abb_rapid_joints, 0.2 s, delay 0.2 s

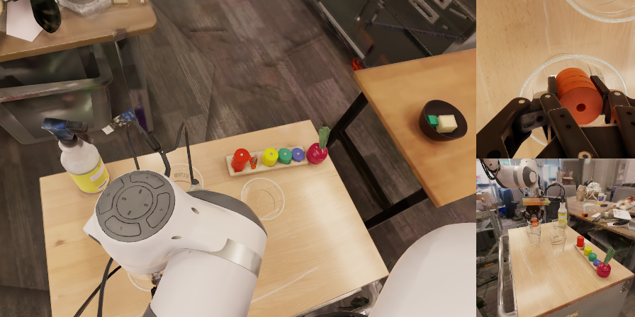R joints 5 35 18 -95 -12 126 -32, 634 236 87, -1 0 -100, -86 51 1, 37. Camera 545 269 704, 21 -43 -87, -70 -69 17
MoveAbsJ [4.6,34.9,18.3,-94.5,-11.9,126.2,-31.6], vmax, fine, tool0;
g_MoveTo 37.2;

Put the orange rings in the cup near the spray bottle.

MoveAbsJ [5.0,36.1,18.1,-93.4,-12.0,126.8,-30.6], vmax, fine, tool0;
g_MoveTo 52.2;
